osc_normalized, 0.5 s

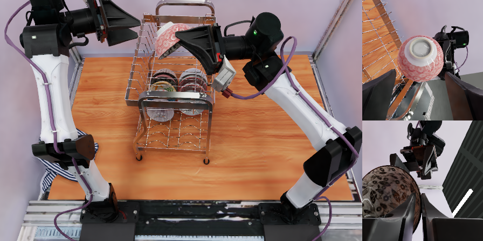R 300 53 520, -19 97 12, -23 -16 96, 6. L 341 168 520, 40 -91 -12, -42 -30 86, 75. Camera -189 30 962, 51 3 -86, 1 -100 -3

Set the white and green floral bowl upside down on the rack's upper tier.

[0.002, 0.003, -0.005, 0.000, 0.000, 0.000, 1.00, 0.000, 0.000, 0.000, 0.000, 0.000, 0.000, -0.74]
